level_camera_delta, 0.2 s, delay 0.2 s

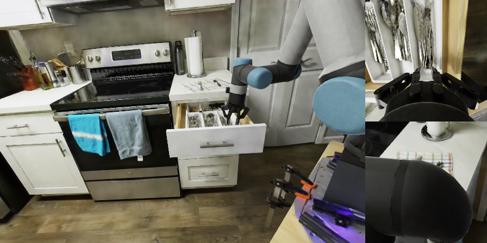R 219 419 789, -10 99 0, 99 10 -10, 30. Camera 333, -4 45 89, 100 8 0

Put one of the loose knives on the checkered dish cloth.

R500515500500500500499
